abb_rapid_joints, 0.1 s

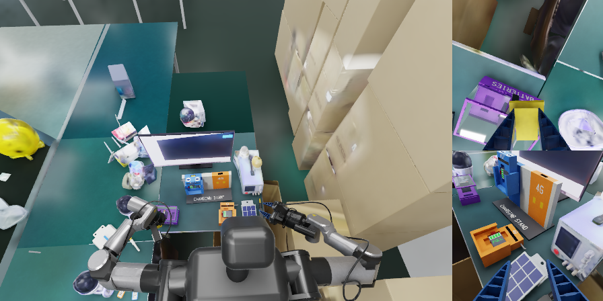R joints -1 -83 35 -116 5 -15 -38, 353 -184 200, 54 72 -44, 82 -57 8, 42. L joints -17 75 -21 -107 -108 -82 41, 307 390 139, -1 -1 -100, -38 92 -1, 23. Camera -94 36 1450, 55 -3 -83, -5 -100 0
T_ROB_R: MoveAbsJ [-1.2,-83.3,34.7,-115.7,5.3,-14.7,-37.6], vmax, fine, tool0;
T_ROB_R: g_MoveTo 41.6;
T_ROB_L: MoveAbsJ [-17.3,74.8,-21.2,-106.8,-107.9,-81.6,40.9], vmax, fine, tool0;
T_ROB_L: g_MoveTo 23.3;

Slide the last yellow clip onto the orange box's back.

T_ROB_R: MoveAbsJ [-4.9,-92.7,39.7,-124.4,-1.4,2.1,-29.6], vmax, fine, tool0;
T_ROB_R: g_MoveTo 42.1;
T_ROB_L: MoveAbsJ [-33.4,70.0,-29.1,-104.1,-107.4,-88.6,40.0], vmax, fine, tool0;
T_ROB_L: g_MoveTo 6.1;
